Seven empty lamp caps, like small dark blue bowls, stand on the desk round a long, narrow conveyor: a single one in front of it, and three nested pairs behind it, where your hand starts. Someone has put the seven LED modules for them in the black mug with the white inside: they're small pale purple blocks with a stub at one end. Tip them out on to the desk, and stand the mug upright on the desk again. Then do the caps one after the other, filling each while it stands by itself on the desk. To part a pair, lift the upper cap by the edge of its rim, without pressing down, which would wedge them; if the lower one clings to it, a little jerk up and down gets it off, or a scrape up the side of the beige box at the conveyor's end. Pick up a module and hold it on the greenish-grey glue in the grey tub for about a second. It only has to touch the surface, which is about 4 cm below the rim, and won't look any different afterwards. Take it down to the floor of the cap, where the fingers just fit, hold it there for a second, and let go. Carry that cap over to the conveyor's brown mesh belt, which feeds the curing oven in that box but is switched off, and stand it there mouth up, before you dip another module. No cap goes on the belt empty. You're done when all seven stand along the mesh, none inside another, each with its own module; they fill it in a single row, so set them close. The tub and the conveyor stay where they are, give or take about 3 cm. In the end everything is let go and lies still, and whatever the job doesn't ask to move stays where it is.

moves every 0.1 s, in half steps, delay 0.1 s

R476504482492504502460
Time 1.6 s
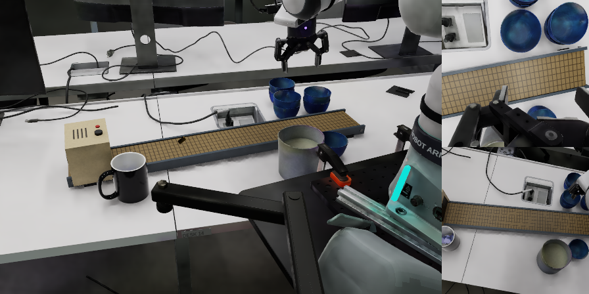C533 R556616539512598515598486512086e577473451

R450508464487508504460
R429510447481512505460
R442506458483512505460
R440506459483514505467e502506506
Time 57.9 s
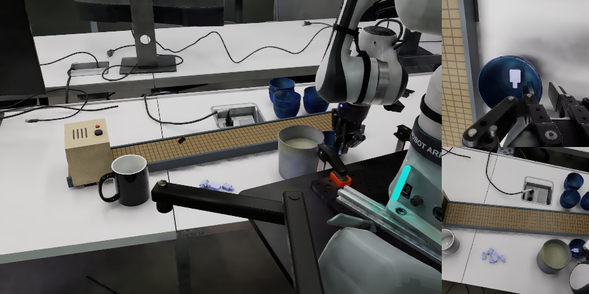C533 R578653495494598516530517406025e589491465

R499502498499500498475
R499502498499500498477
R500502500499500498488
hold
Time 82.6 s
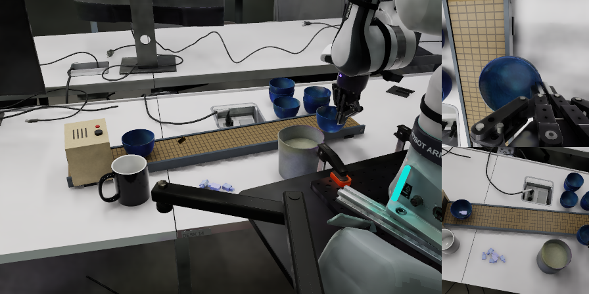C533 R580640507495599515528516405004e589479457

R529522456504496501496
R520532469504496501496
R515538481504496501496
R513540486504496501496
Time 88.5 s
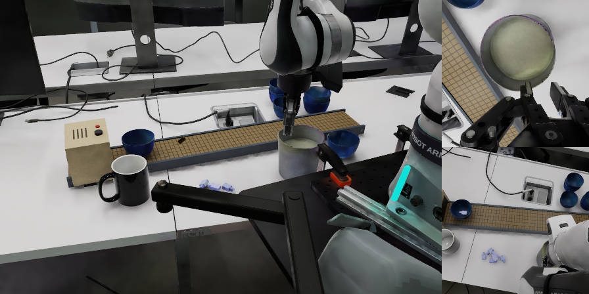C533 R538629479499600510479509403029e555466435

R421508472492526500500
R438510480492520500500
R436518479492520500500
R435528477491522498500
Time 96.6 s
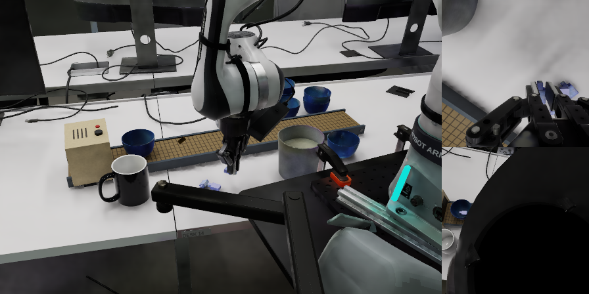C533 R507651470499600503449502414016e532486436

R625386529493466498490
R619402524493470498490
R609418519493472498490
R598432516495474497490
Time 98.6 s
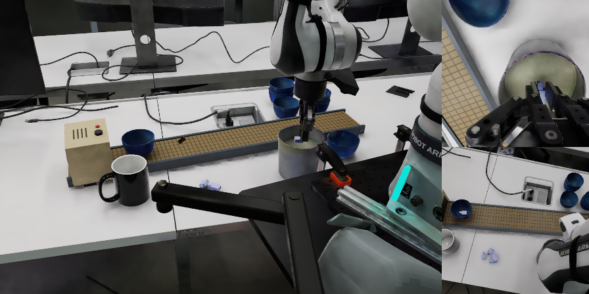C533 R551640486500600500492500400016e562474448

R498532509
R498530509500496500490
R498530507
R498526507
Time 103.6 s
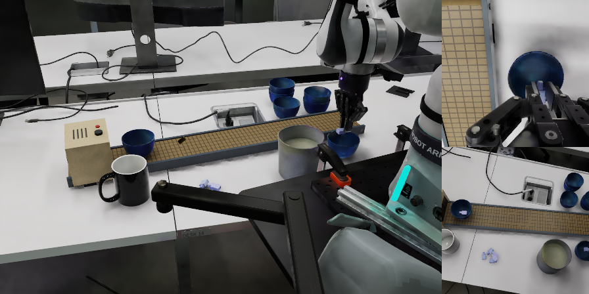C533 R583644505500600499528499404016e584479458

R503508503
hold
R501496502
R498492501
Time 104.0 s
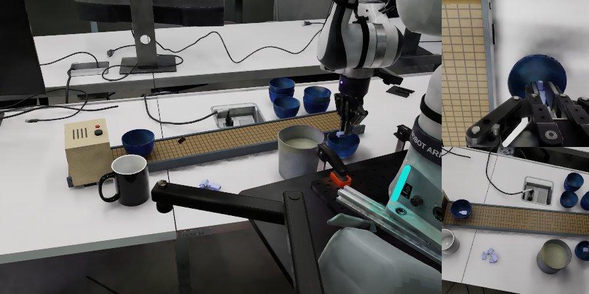C533 R583646505500600499530499405016e585481459

R498488501
R498488501
R498488499
R499488498
R499488498
R501490496
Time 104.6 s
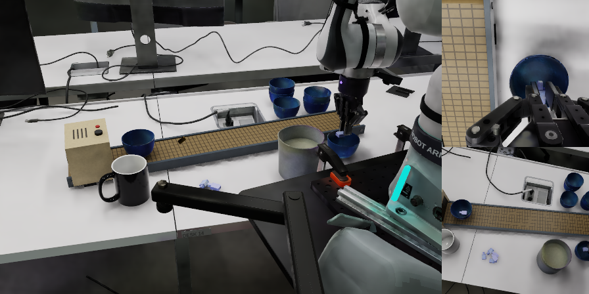C533 R583646506500600500530500405016e585482459

R500492494
R500496492
R501498489
R499498490
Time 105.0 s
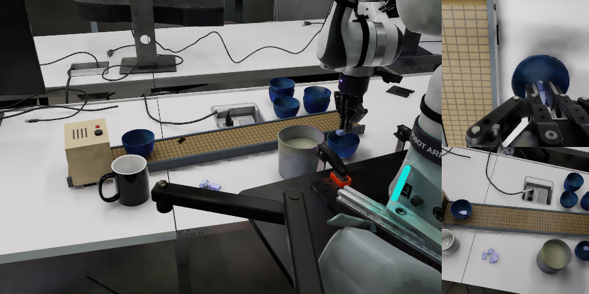C533 R583645506500600500530500405016e585481459

R500498494
hold
hold
hold
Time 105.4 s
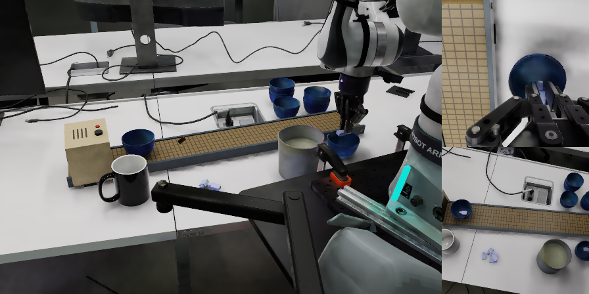C533 R583645505500600500530499405016e585481459

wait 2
R502528501
R505550503
R505562505
R507572509
R505574517
R506570521
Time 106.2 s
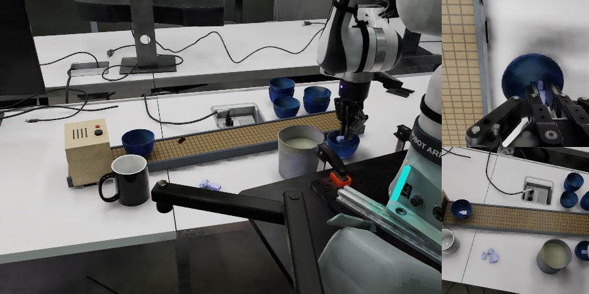C533 R583649503500600497530497405016e585483460

R504562522506500500490
R504554522506500500490
R506548521506500500490
R506546521
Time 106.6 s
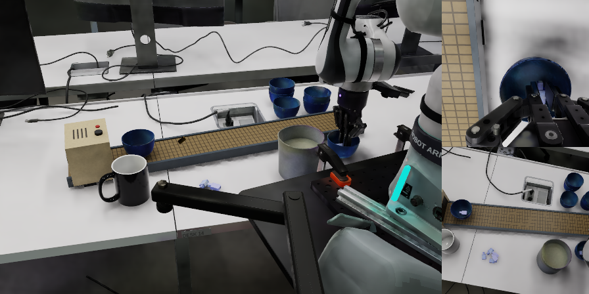C533 R583655503500600497530497405016e585489464

R506544521
R504544520
R503540518
R503534518
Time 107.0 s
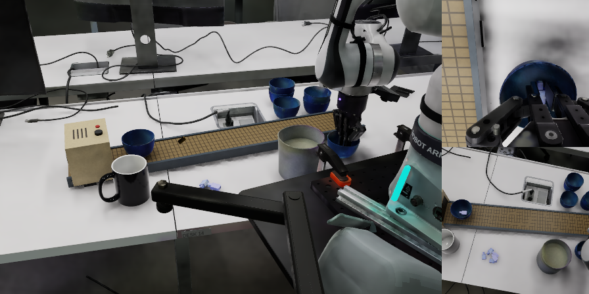C533 R584658504500600497530498405016e585491465

R503528518
R503526518
R503524518
R502524516
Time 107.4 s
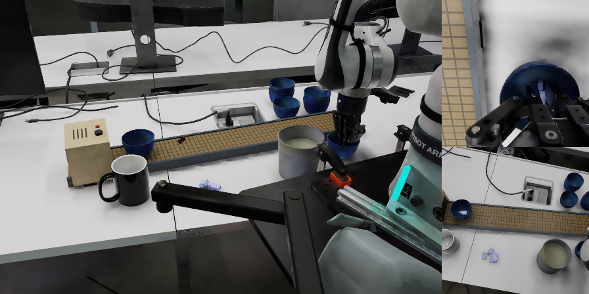C533 R584659504500600498530498405016e585492466

R503522512
R502518508
R503510503
R500506500
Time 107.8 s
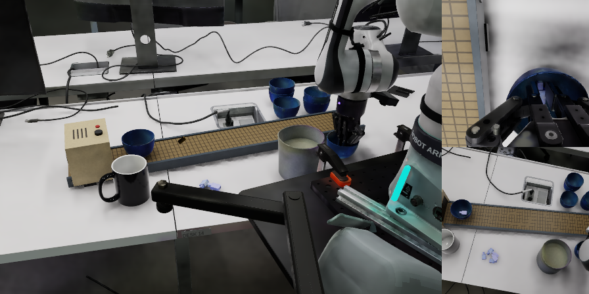C533 R584661506500600500530500405016e585495467

R500506500
R500506500
R500506500
R500506500
R500506500
R500506500
R500506500
R500506500
R500506500
R500504500
R500502500
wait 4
R500502500500500500514
R500502500500500500509
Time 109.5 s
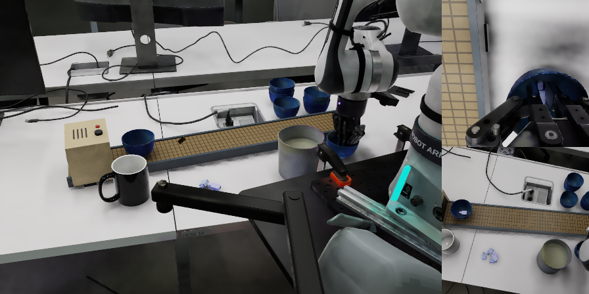C533 R584661506500600500530500405016e585495467

R500502500500500500509
hold
hold
hold
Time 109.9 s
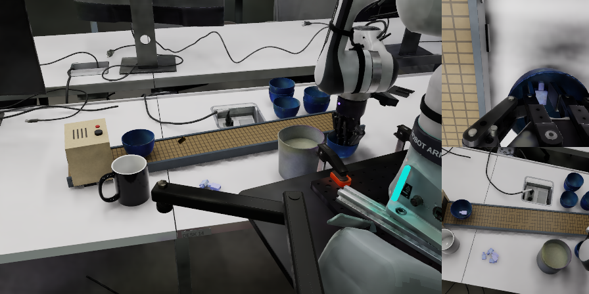C533 R584661506500600500530500405024e585495467

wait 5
R499458498
R499416498
R500398494502500499500
R502386485502500501500
R504388463505500503500
R508396446507500504500
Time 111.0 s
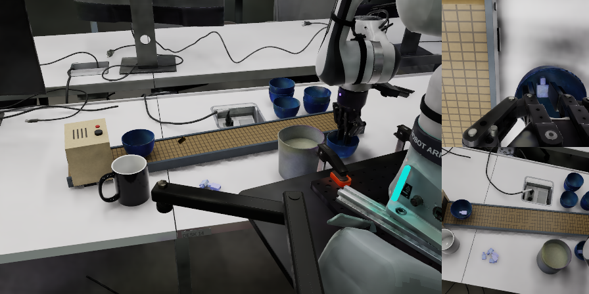C533 R584654508500600503530503405024e586489464

R509414437510500506500
R509428435510500506500
R506450440509500504500
R504464447509500504500
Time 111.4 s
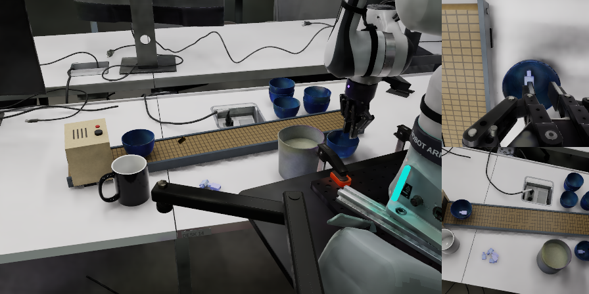C533 R586646502498600507530508405024e589482460

R501488458511498503500
R498504465512498505500
R499506475509500504500
R498514484507500502500
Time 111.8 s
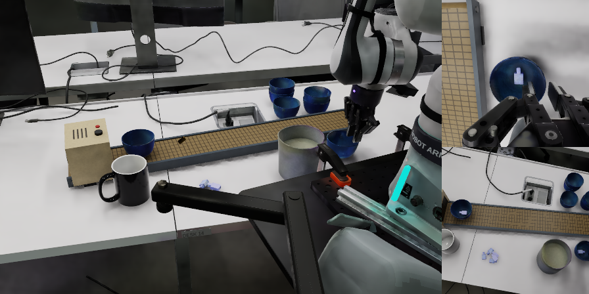C533 R587646498497599512530512405024e592482459

R498516492
R496514499
R497512503504500501500
R496510507
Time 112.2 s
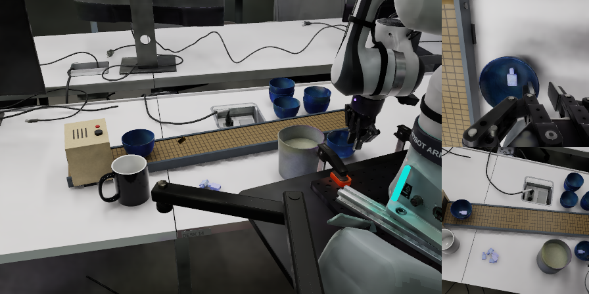C533 R587650495496599514530514406024e593486462

R496510509
R498508509504498501500
R498508509
R498502509
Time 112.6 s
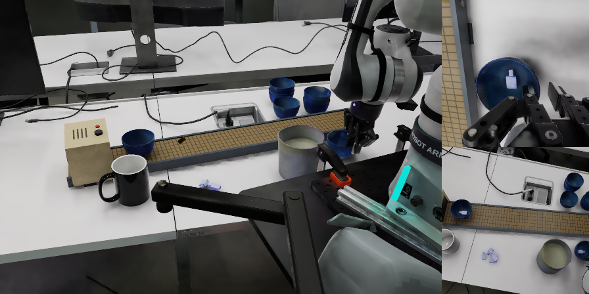C533 R587653495495599514530515406024e593490464

R498496509
R500492508
R500488508
R500486506
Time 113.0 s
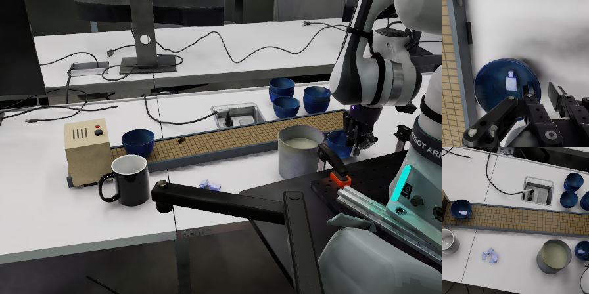C533 R586655496495599515530516406024e593492465

R500486506
R499486504
R501488502
R500488500
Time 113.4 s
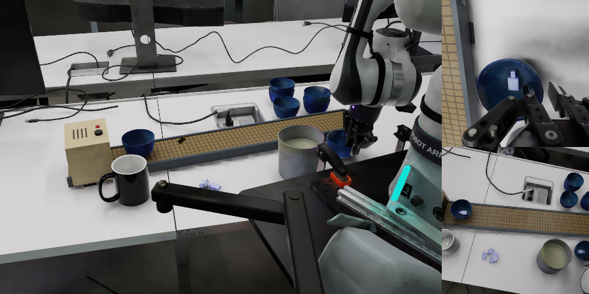C533 R586655496495599516530517406024e593492465

R500490500
R499490498
R499492496
R500496492
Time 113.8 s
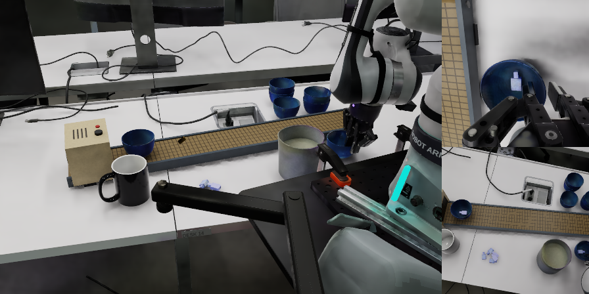C533 R586654497495598517530518406024e594491465

R499498490
R500500492
R500500494
hold
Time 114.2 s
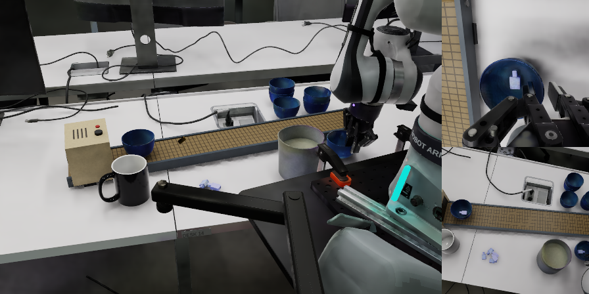C533 R586654497495599517530517406024e594491464

hold
hold
hold
R500500500500500500475
R500500500500500500475
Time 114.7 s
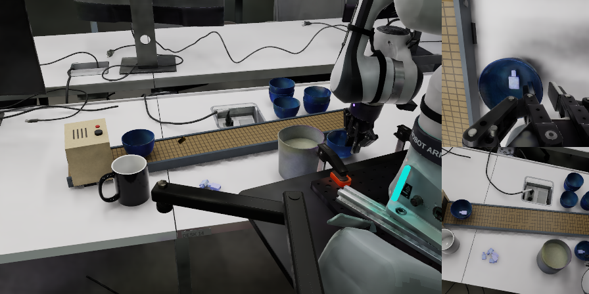C533 R586654496495599516530517406023e594491464

R500500500500500500478
R500500500500500500488
hold
hold
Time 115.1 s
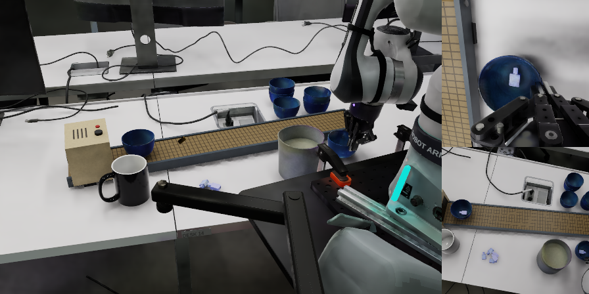C533 R586654496495599516531517406004e594490464

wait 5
R497478503
R493454506
R482434516
R469422523
R446418538
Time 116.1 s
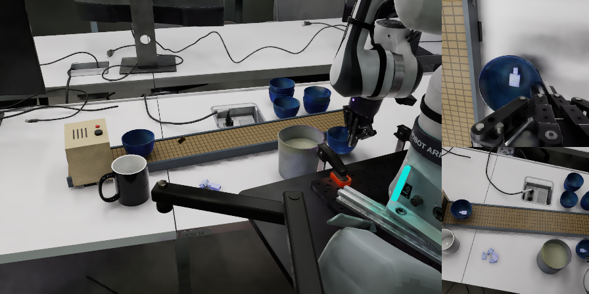C533 R585649498495599516532517407004e593486462

R426418548
R412432550
R405446548500506500496
R404458550500506500496
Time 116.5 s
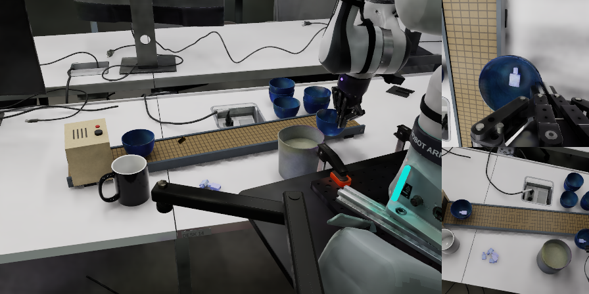C533 R578639503494599516533517407004e588477456

R430474541500508500496
R430482541502508499496
R427486542502508499496
R417486544501508498496
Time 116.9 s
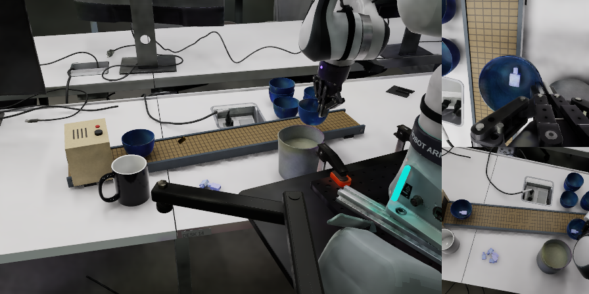C533 R564633508494599516533517407004e579473452

R430490539501508498496
R422490534502506499496
R417492530502506499496
R408494528502508499496
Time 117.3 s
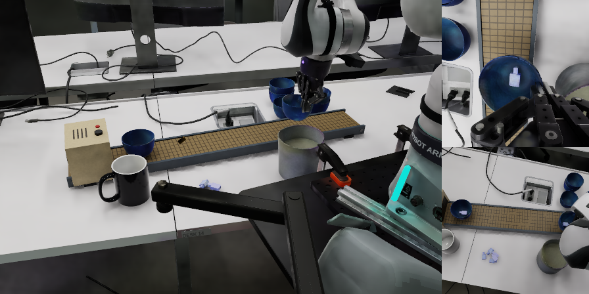C533 R555632511494599515533517407004e573473451

R426496525502508499496
R419498517502506499496
R416502511502506499496
R407504508501508498496
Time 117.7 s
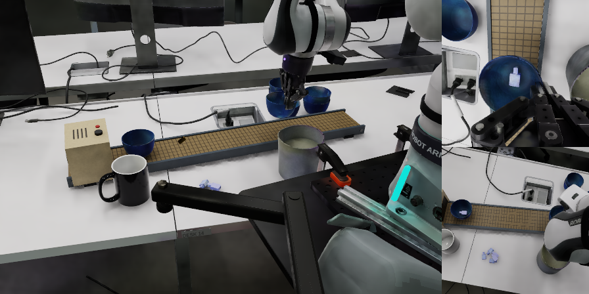C533 R542630512494599515533517407004e565473449

R422506510501508498496
R416510505502506499496
R415514499502506499496
R407518495502508499496
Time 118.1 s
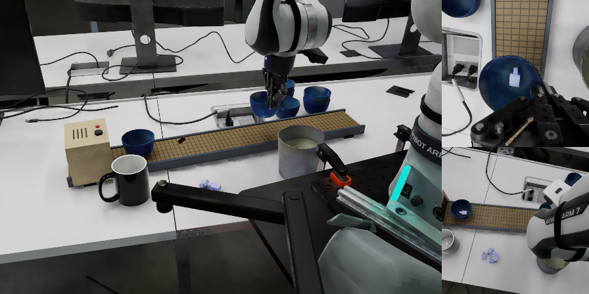C533 R531629510494599515533516407004e557473445

R425520498504508499496
R420524496504506499496
R416526490504506499496
R407528487504506499496
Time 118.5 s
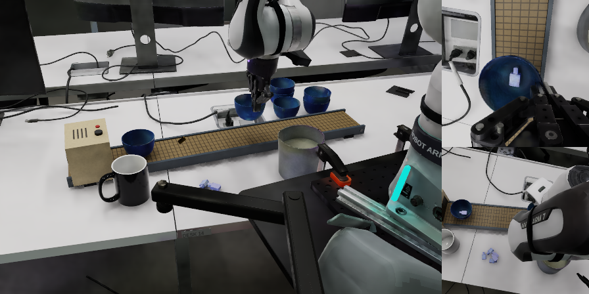C533 R521629507494599515533516407004e552474443

R423526493502506499496
R418528490502506499496
R416528490504508499496
R409530486504508499496
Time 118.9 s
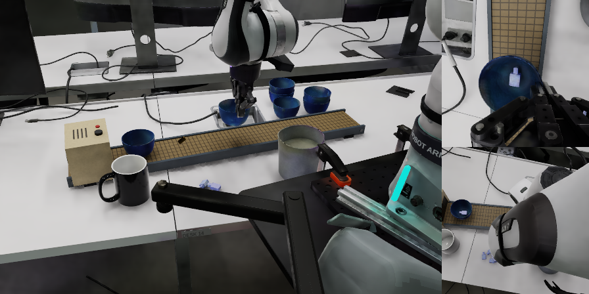C533 R510631502494599514533516407004e545476439

R423528491504506499496
R416532489504506499496
R414534491504506499496
R406536489504506499496
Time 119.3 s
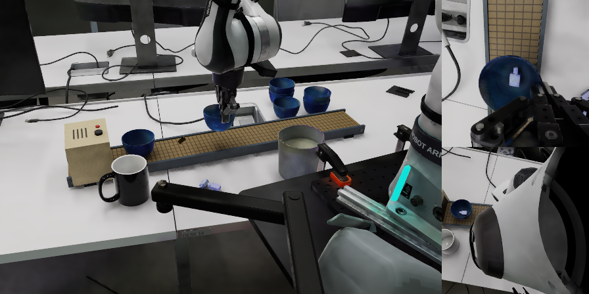C533 R499633498494599514533515407004e538478435

R419532494504506501496
R413536495504506501496
R412540498504506499496
R409540501504506499496
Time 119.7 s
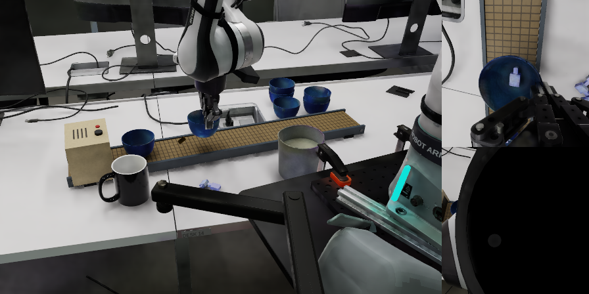C533 R489635494494599514533515407004e532482432

R413538502506506500496
R421540506506506500496
R434538508504506501496
R441538511504506501496
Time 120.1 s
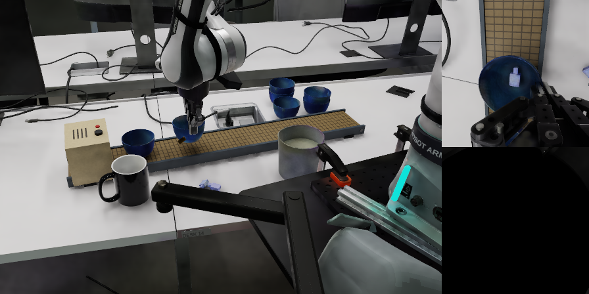C533 R480638492494599514532515407004e527486430

R447534513504506501496
R453530511504506501496
R457528510504504499496
R465530508504504499496
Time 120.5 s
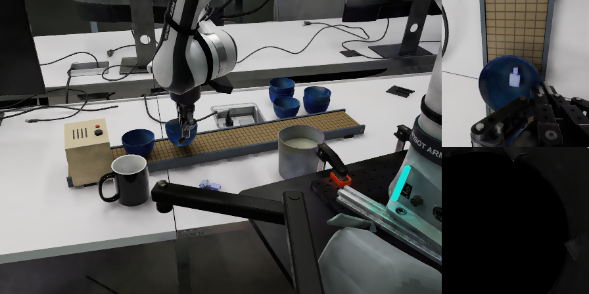C533 R474641492495599514532515406004e525490429

R469532509504504501496
R473536508504506501496
R475536507504506501496
R475530507504506501496
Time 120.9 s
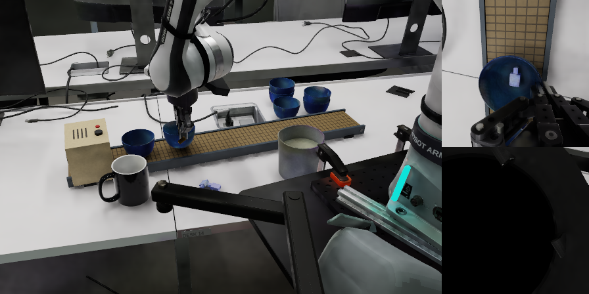C533 R473643492495599514532515406004e523492429

R475524507504504501496
R475520507505504503496
R475518507505504503496
R477518507505504503496
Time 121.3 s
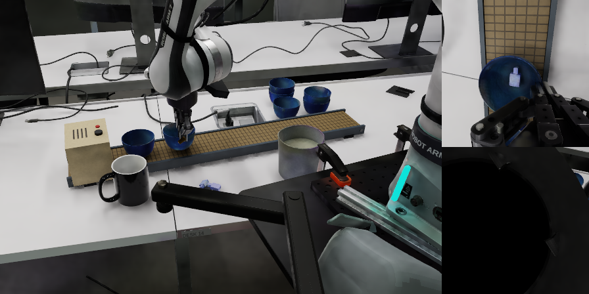C533 R473644492495599514532515406004e523493429

R479516506504504501496
R485514504
R491508505
R497502505
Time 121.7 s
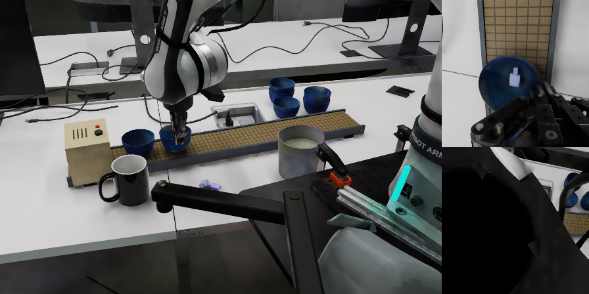C533 R470646492495599515530516406004e521496428

R502498506
R505498503
R504500501
hold
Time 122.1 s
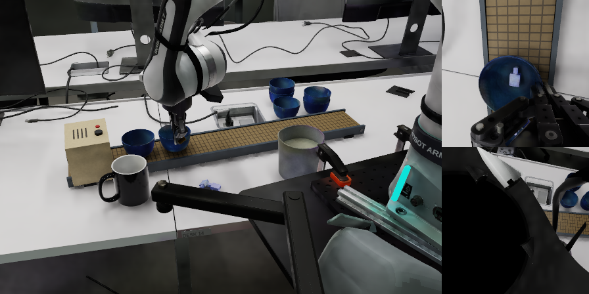C533 R469646493495599516530517406004e520497428

hold
R503498497
R503498497
R503498497
R503498497
R503498497500500500526
R503498497500500500526
R501498496500498500525
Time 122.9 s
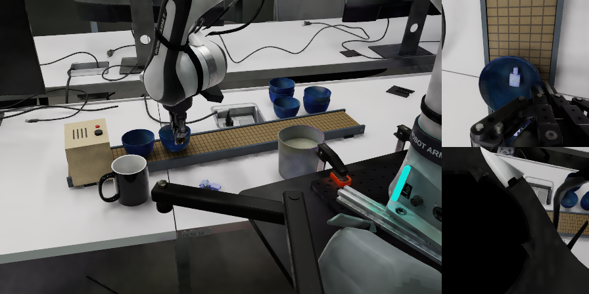C533 R470646494495599517530517406010e520497428

R501498496500498500515
R501498496500498500505
R501498498
hold
